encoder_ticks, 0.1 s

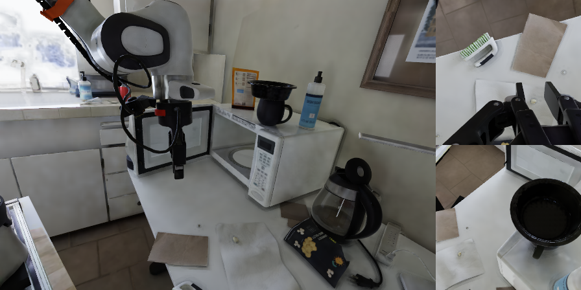R joints -18 -21 -4 -157 -14 138 21, 351 -162 281, -2 -14 -99, 53 84 -13, 29. Camera 66 -518 540, 71 60 -38, 67 -74 9
1843,1813,2007,260,1885,3619,2288,29

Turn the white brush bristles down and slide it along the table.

1746,2001,2004,289,1815,3741,2517,30
